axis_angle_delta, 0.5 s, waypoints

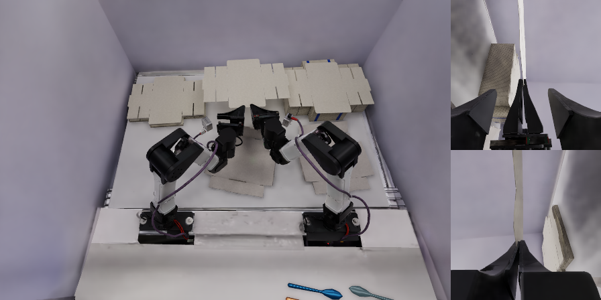R 432 -31 148, 99 12 -7, -7 0 -100, 2. L 395 22 152, 99 -10 -6, 6 0 100, 66. Camera -195 47 964, 46 4 -88, 1 -100 -4

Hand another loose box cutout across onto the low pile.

right position: -0.1 0.0 0.2; rotation: 0.68 -0.73 0.00 0.4; gripper: 0.0
left position: 3.8 0.0 -0.3; rotation: -0.52 0.76 0.38 0.4; gripper: 6.6
